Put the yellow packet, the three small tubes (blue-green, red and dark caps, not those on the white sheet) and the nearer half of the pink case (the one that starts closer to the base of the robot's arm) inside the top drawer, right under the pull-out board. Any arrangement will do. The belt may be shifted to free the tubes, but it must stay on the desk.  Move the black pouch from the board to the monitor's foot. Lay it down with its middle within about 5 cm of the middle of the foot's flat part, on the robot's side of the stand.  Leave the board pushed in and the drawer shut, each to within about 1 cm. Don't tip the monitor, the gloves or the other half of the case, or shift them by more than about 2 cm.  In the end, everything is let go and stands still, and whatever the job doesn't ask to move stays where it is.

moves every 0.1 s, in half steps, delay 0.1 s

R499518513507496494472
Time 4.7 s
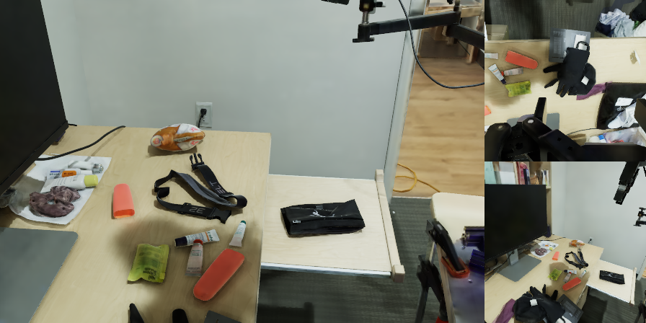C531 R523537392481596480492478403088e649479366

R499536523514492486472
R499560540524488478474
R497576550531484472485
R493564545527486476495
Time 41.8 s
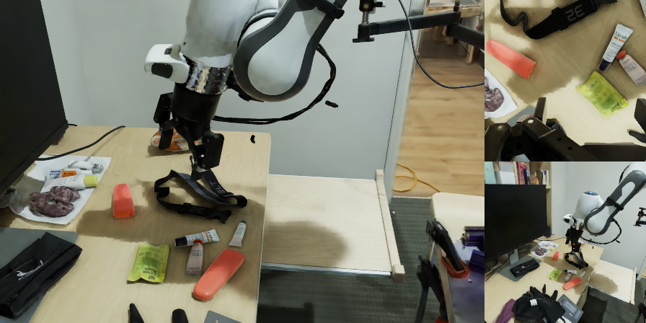C531 R472619442474596509561524425088e573485410

R672592609468598489500e510512523
R695594610468610489500e510512523
R715592607472618489500e512510522
R732586599477626488500e512510522
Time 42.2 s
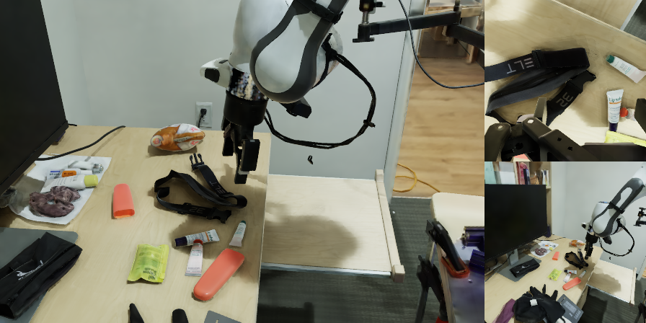C531 R502635463486599502512504401088e575488416

R743578588480630490500e513510521
R749568573485630489500e512508518
R748556558489626489500e511506515
R739544544493620486500e511506511
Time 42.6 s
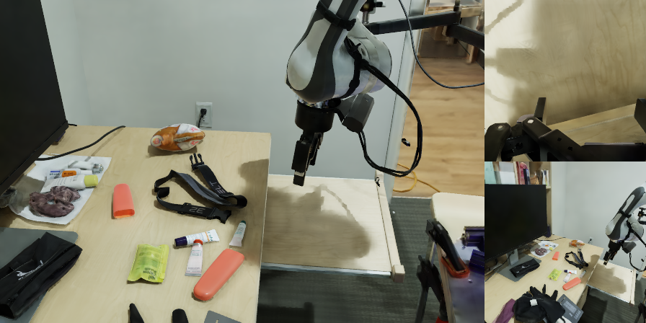C531 R535646475491600498456495410088e578490420

R722530528496612488500e508504507
R697520514501602487500e505502504
R667512503503588488500e502500501
R630506495504570491500e499498497
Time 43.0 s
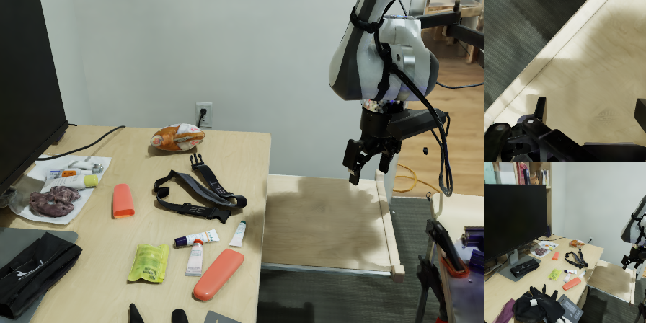C531 R573652481497600498413496451088e581491423

R585500492503550493500e495498496
R546496493504530495500e492496493
R520494493504518495500
R507494492503512497500
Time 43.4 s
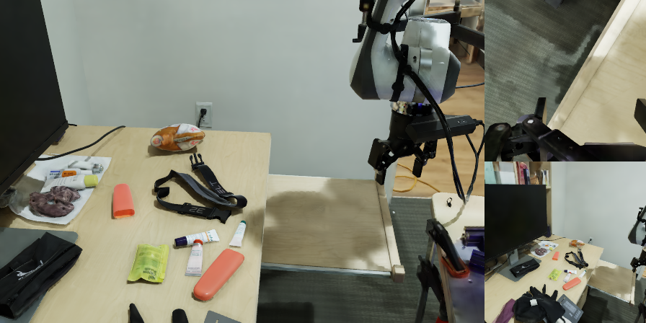C531 R583653481499600498405498468088e581492424

R507494494503508497500
R509494493503508497500
R511494494503508497500
R509496493502506496500
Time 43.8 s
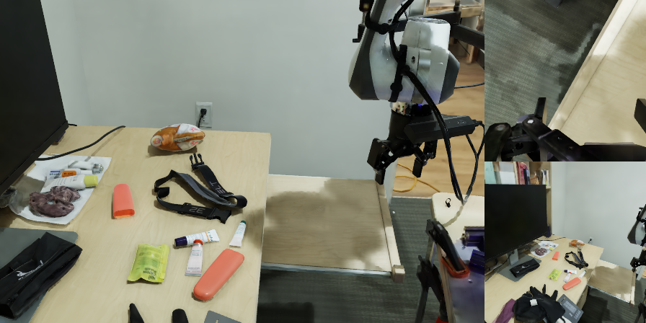C531 R583653481499600499405499469088e581492423

R504496495
R501494498
R500494500
R500496500
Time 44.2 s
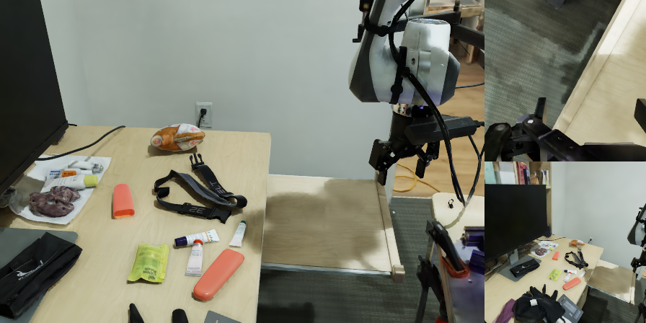C531 R584653481501600500404501471088e579492423

R500496500
R500496500
R498496499
R498496499
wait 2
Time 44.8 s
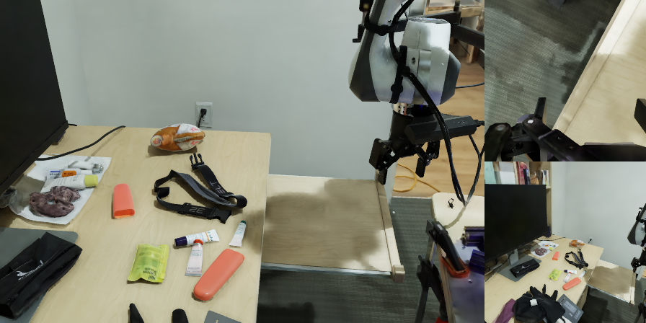C531 R584653481501600500404501471088e579491423

hold
hold
hold
R513526505499500502460
R527552513499500502460
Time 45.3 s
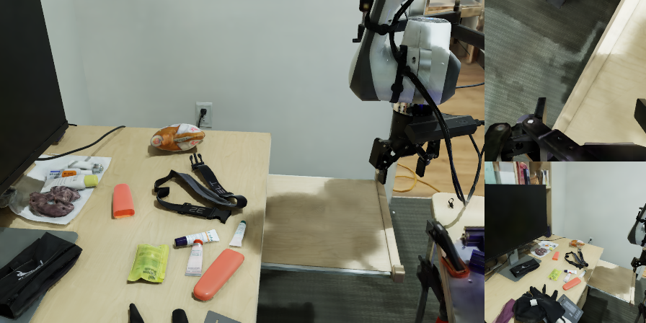C531 R584652481501600500404501472085e580492423

R528558516499500502460
R537578526500498500460
R538592535502498501460
R536602539502496501470
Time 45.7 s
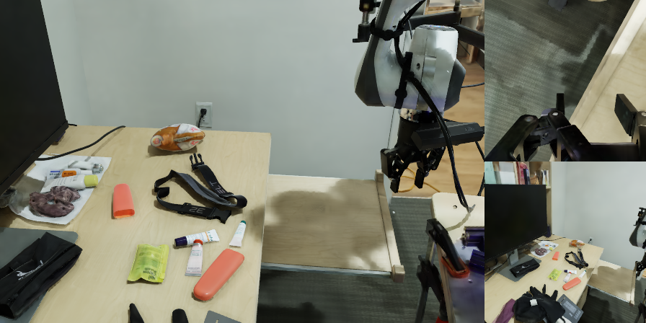C531 R589658481500600499404500472045e583496428

R527608535502498501480
R518610531502498501490
R502608527
R492604525
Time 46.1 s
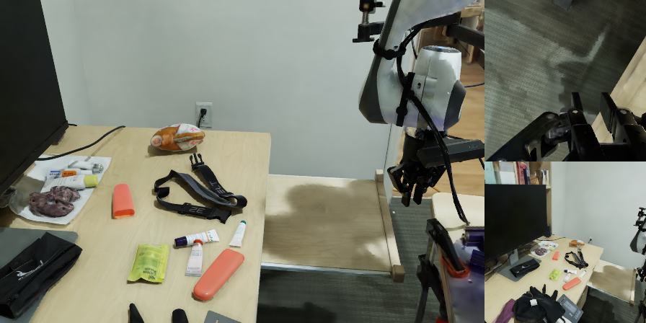C531 R593669483501600499404500472024e585504435

R480580522
R472560521
R468540521
R464526520
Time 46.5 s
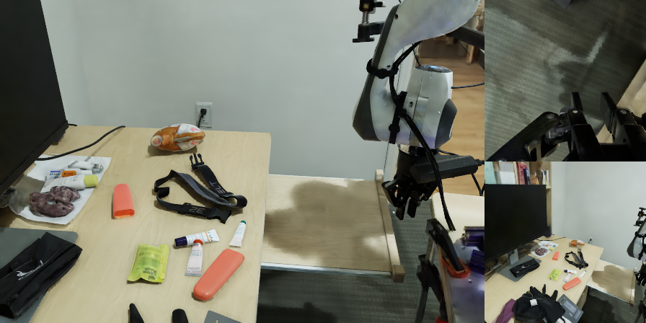C531 R591677484500600498404500472024e585512440

R449522518500492504500
R431522515498486510500
R407522516493478517500
R387522519491472522500
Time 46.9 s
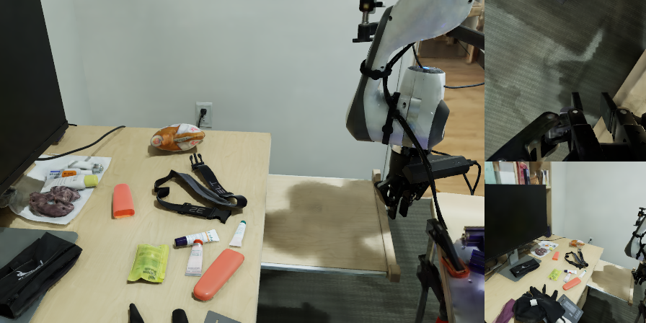C531 R587678486499600499405499469024e583513440

R403520515492476519500
R400520511492474520500
R398522506489472521500
R419522504490476520500
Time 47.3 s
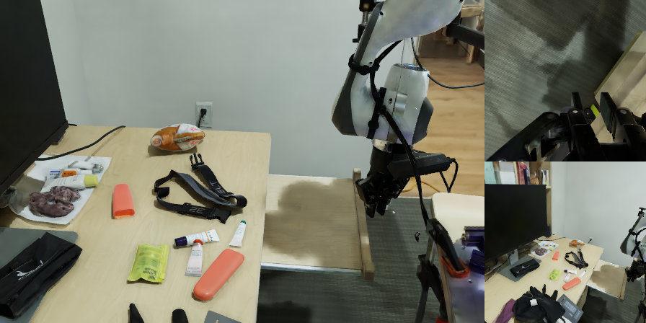C531 R574678487492600496409491459024e583513440

R412522494488482523500
R407524486486486524500
R420524485486490523500
R414524473486492524500
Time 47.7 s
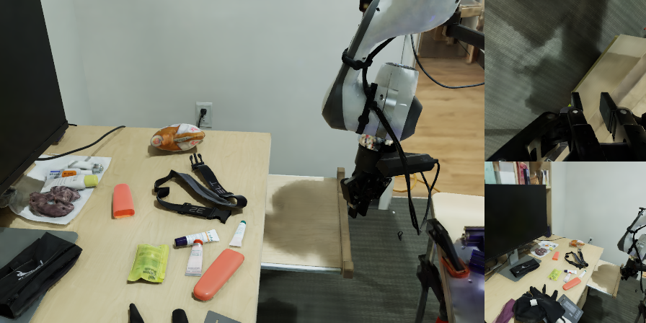C531 R563678486484598491414481453024e584514441

R409522465485494526500
R419522467486496524500
R412520462485496526500
R406518460484498528500
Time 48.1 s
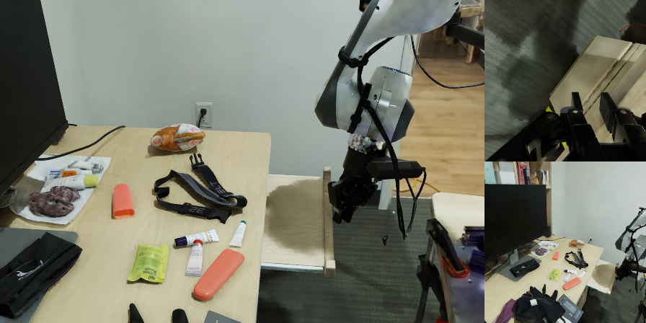C531 R553679480475595484417470452024e587516442

R417518466487498527500
R408518467486500529500
R401518466485500531500
R415516476487502527500
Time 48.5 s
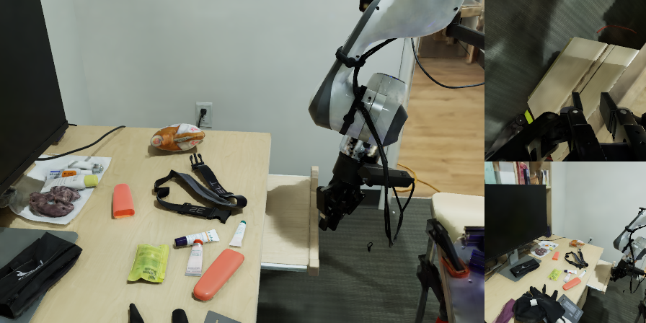C531 R545679475467592479421461453024e590518444

R417516481486508535500
R421514487483514543500
R419514491479518552500
R420514495477520556500
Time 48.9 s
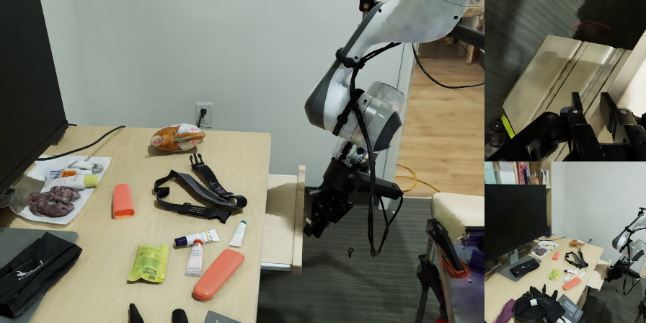C531 R535680470455586474425448459024e595522446

R419516504478522558500
R413516506478524558500
R409514506480524559500
R405512506480526559500
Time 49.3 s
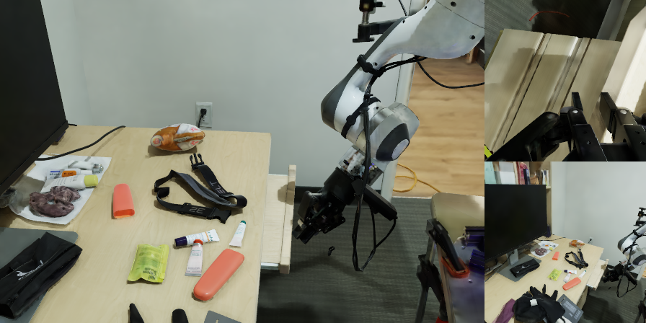C531 R528681468434570471436428472024e608533449

R405512506480522561500
R405512506480520561500
R406512509481516562500
R407512510484512560500
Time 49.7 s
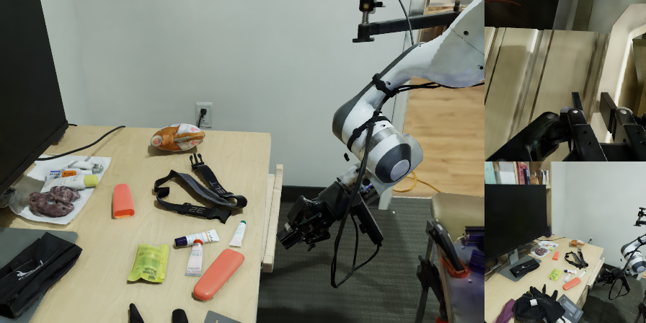C531 R518681466417548470455412486024e616547450

R426512513489510547500
R432512513491508544500e480608485
R441510513492506540500e471596486
R445510512492506536500
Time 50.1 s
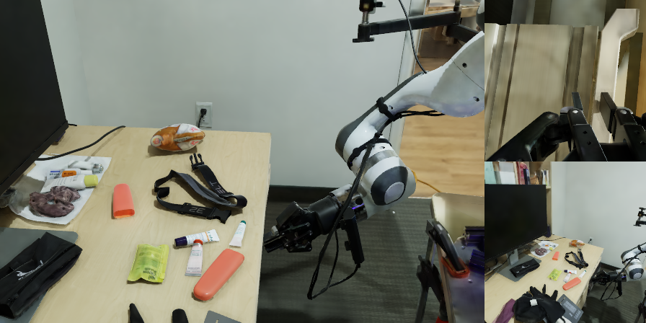C531 R510681465408526470475403494024e618562449

R452514511494504530500
R458516509494504526500
R463516506495504522500e449558488
R465516505495504522500e444552488
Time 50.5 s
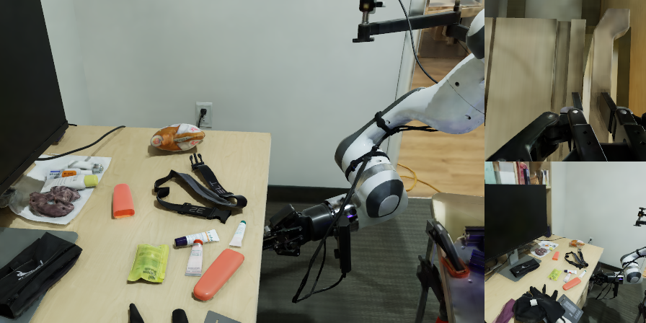C531 R505681466405512470488401498024e615570447

R466516503496504520500
R467516502499502519500
R473516502498502514500
R482516501499502513500e466538488
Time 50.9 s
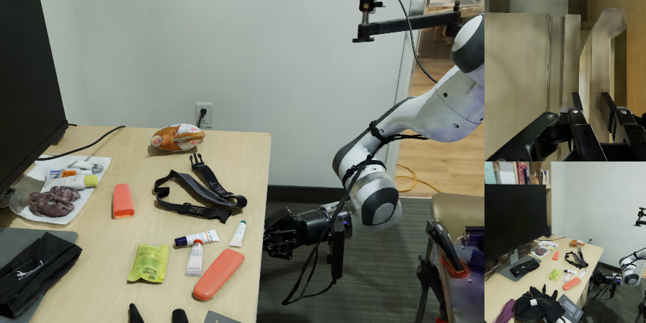C531 R501681466405504470496400500024e610574446

R488516502499502508500e471528491
R491516501
R491516501
R493516501
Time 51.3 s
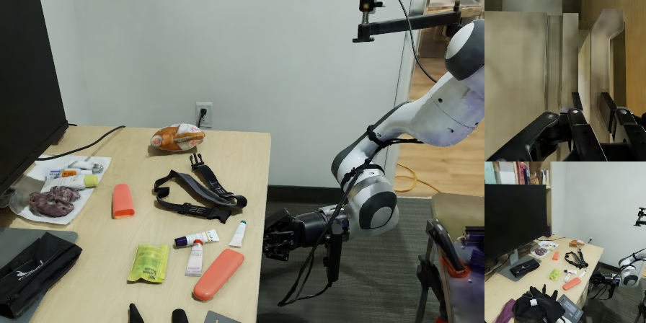C531 R500681466405501470499400501024e608576446

R495516502
R496514500
R498510499
R500504500
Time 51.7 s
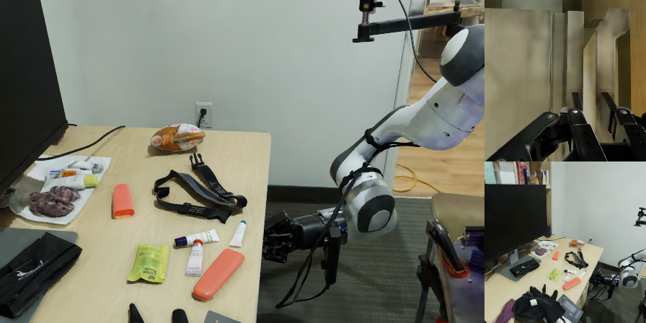C531 R499683466404500471500400500025e606578445

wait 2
R502496501
R502496501
R496496500
R489498500
R487498499
R481498499e466490503
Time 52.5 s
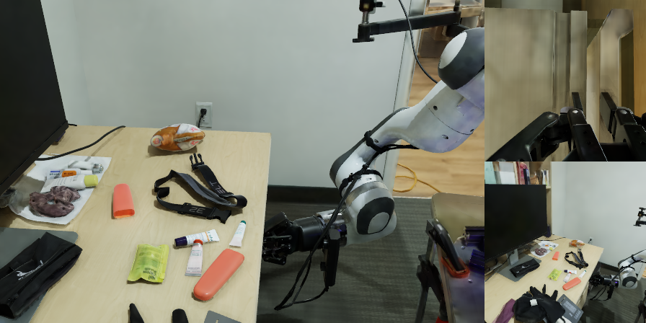C531 R499684466404500471500400500025e605579445

R477500499e460490503
R477500497
R477500497
R480498496
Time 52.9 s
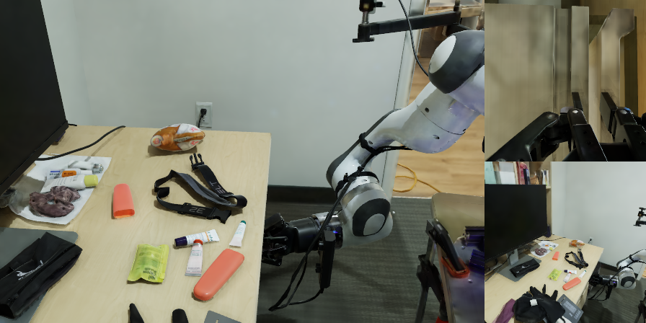C531 R496684466404499472501400501025e601579444

R486498497e466484503
R486500497e464484503
R486500497
R484498496
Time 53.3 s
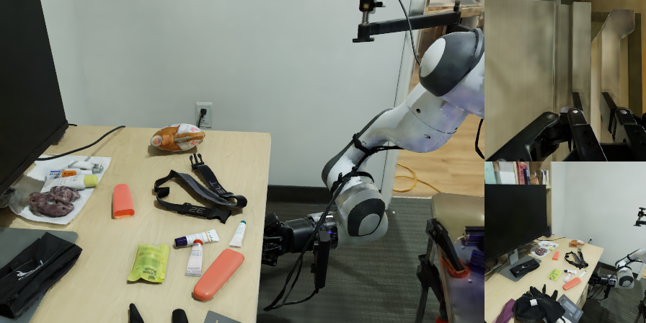C531 R494684466404498472501400501025e598579444

R486498497
R489498495
R489498495e470486501
R486498497e465486501
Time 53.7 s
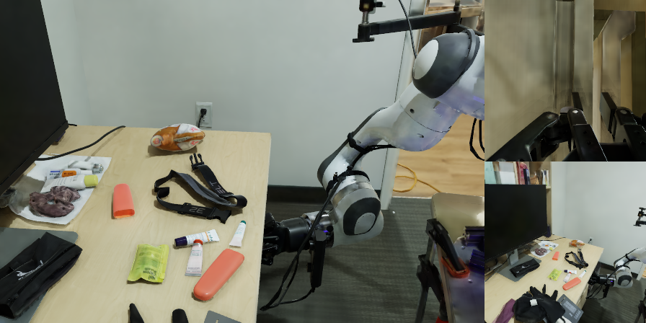C531 R492684466404499472501400500025e595579444

R482498497
R482498497
R482498497
R482498497
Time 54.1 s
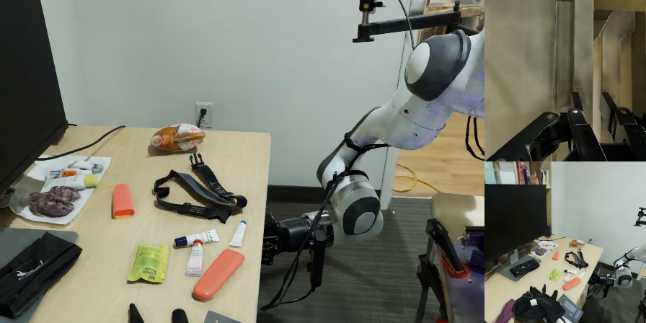C531 R492684466404499471501400500025e592578444

R482498497
R482498497
R482498497
R482498497
R482498497
R482502497
R482508497
R482512497
R482516497
R482520497e470512488
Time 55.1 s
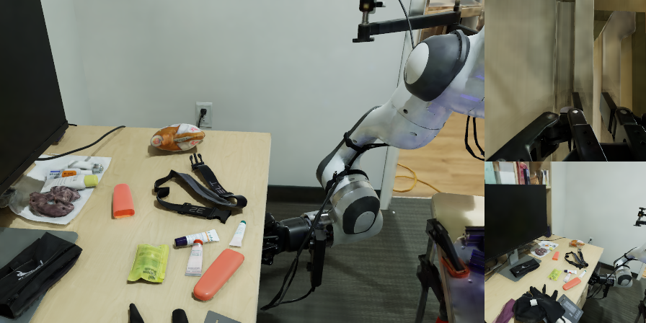C531 R492685466404499470501400499025e591578443

R482522497e467516486
R482524497
R481526494
R485522494
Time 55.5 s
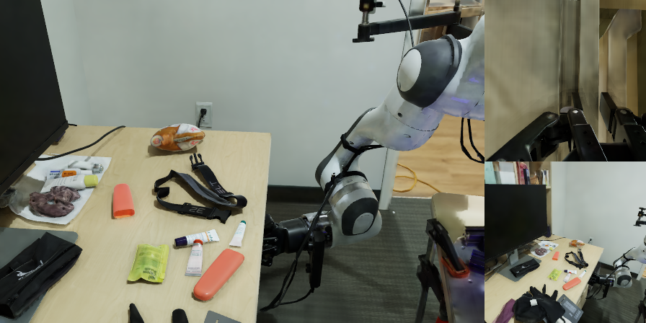C531 R491686467404500471501400499025e589579443

R500500500500500500500
hold
hold
hold
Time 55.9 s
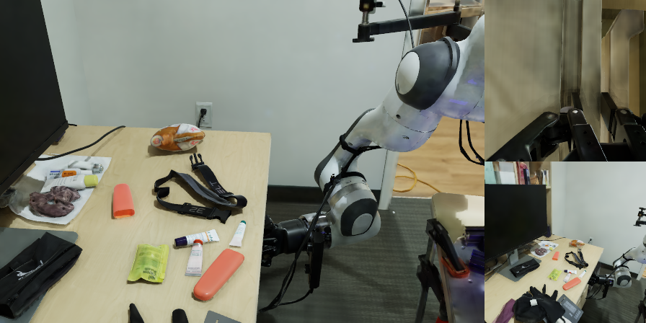C531 R491686467404499471501400499025e588580442

R494500498496500498476
R491500494495502496476
R503502493495502496478
R515504491495502496479
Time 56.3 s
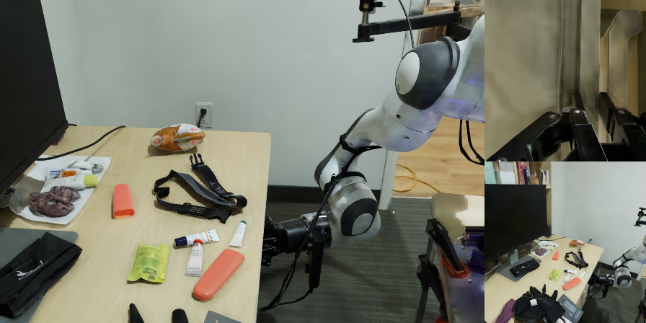C531 R491686467404499470501400499022e588579442

R526502489495502496479
R537502489495502496490e504474510
R563502484495502496490e513468516
R586502481495500496490
R608502479496498494490
R622502476498498495490
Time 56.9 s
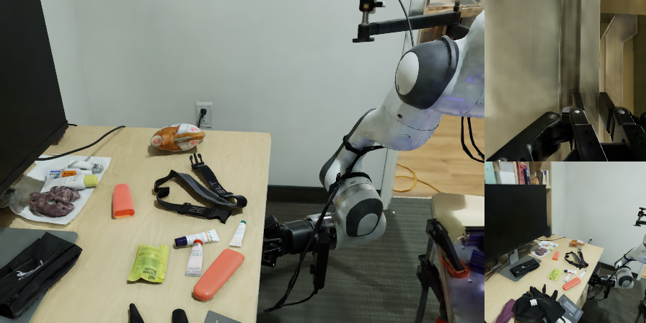C531 R496686466404499470502400499022e589578443

R602502479498500495490
R608502479
R613502477498498495490
R594502480498498495490
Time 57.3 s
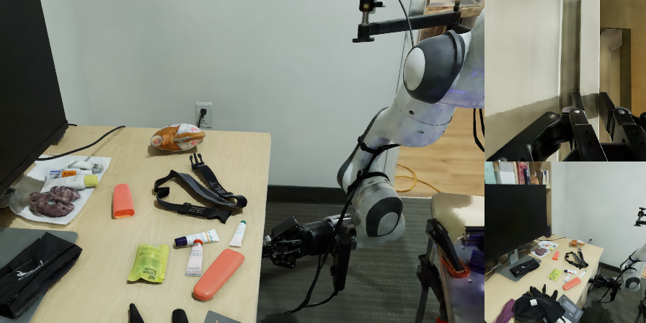C531 R506686465404498470502400499022e592576445

R597500479498496495490
R594500480498496495490
R592500481498496495490
R578500482498498495490
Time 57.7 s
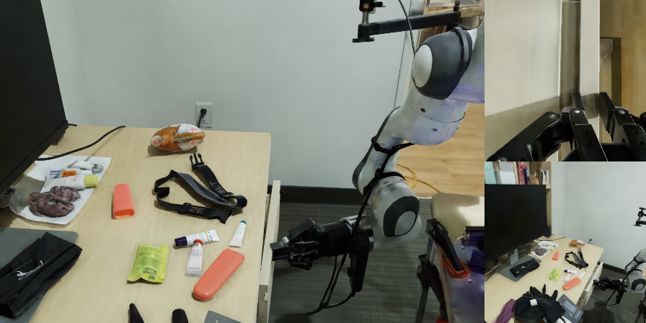C531 R515686463405498469502400500022e596574446

R572500482498498495490
R565500483e522480509
R563500484498498495490e520482508
R558500485
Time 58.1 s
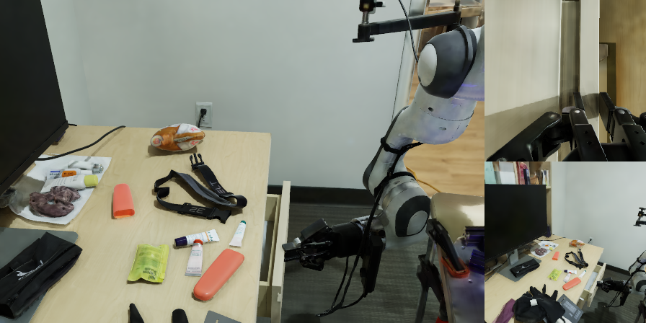C531 R521686463405498469502400500022e598573446

R554500485
R552500484
R552500484
R552500484
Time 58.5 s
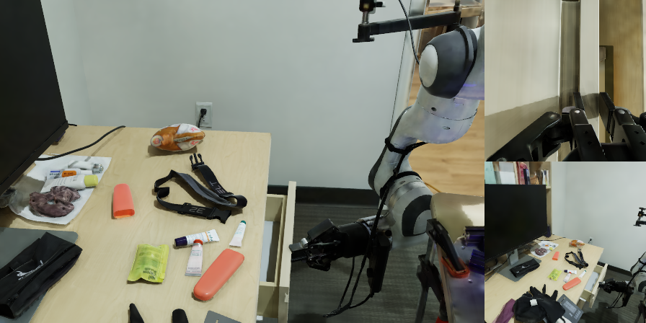C531 R525686462405499468502400500022e599573447

R547500485
R542500487
R538500487
R536500487
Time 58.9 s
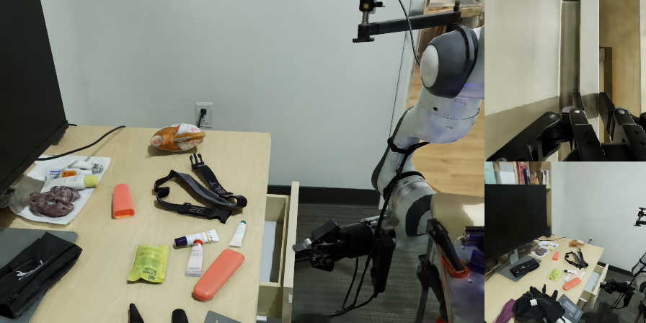C531 R527686462405499468501400500022e599573447

R536500487
R536500487
R533500488
R523500490
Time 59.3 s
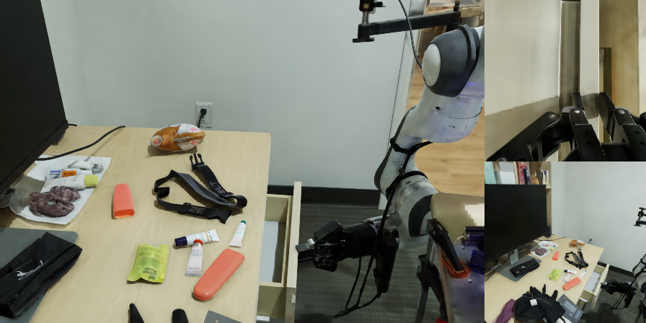C531 R529686462405499469501400500022e600572447

R510500491
R497500492
R490500494
R487500495
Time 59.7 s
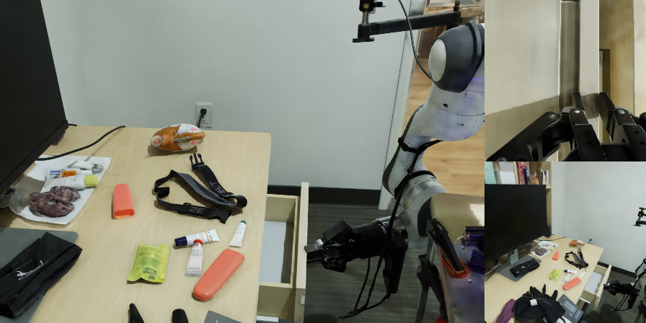C531 R533686461405500469500400500022e603571448

R487500495
R487500495
R487500495
R499494497502496490540
R512490498506496481540
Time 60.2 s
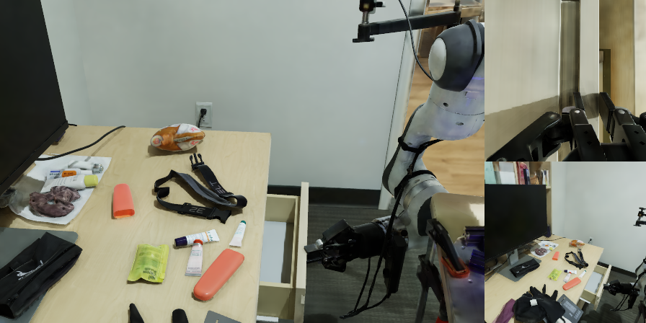C531 R533686461405501469499400500022e602569448

R516488504509498467540
R519486516513502458540
R516488524517506453540
R508488529518510451538
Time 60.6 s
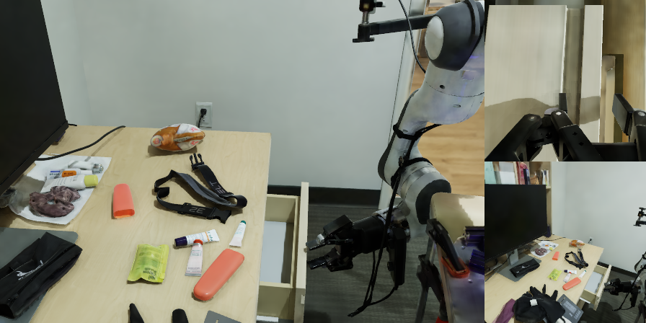C531 R534686460407516467484401497055e599560450

R501492529518514451528
R498496527518514451518
R499500528516514450509
R501500529516514450500
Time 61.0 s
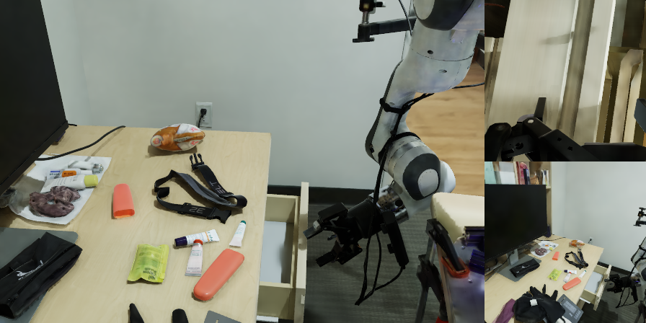C531 R533686463413541472460409490088e591543449

R502500531516516450500
R502498531516516450500
R502496531513518451500
R501496529511520451500
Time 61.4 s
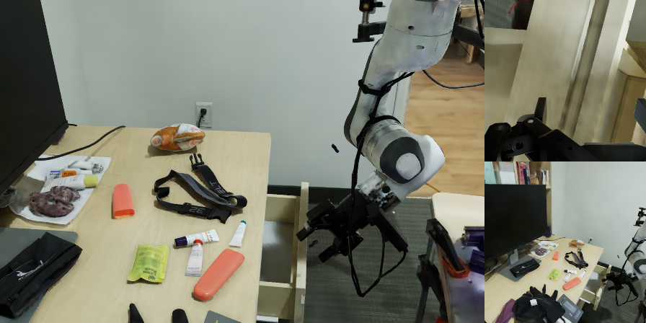C531 R533687465426564479438423484088e580532445

R501494529511524453500
R500494526508526454500
R499494523507528455500
R497496523507528455500
